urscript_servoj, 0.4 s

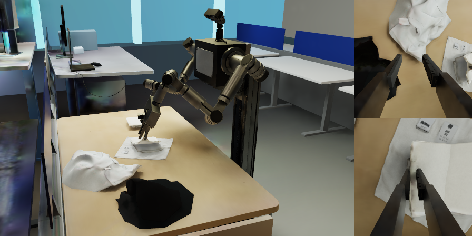R joints 137 -116 -104 -55 -7 88 29, 542 -6 92, 29 13 -95, -3 -99 -14, 9. L joints -130 -79 115 -97 -31 102 -21, 652 299 249, 37 -25 -89, -25 -95 16, 33. Torso joints 648. Base. Head 0 50. Camera 1028 1716 862, -35 -87 -34, -93 37 0
servoj([2.3890, -2.0197, -1.8191, -0.9668, -0.1308, 1.5416, 0.5149]) # right
rq_move(230) # right
servoj([-2.2761, -1.3872, 2.0154, -1.7016, -0.5340, 1.7748, -0.3749]) # left
rq_move(163) # left
set_torso([0.648])
set_base([0.000, 0.000, 0.0000])
set_head([-0.0007, 0.8710])

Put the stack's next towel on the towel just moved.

servoj([2.4135, -2.0515, -1.8280, -0.7852, -0.1428, 1.3946, 0.5668]) # right
rq_move(255) # right
set_base([0.000, 0.000, 0.0006])
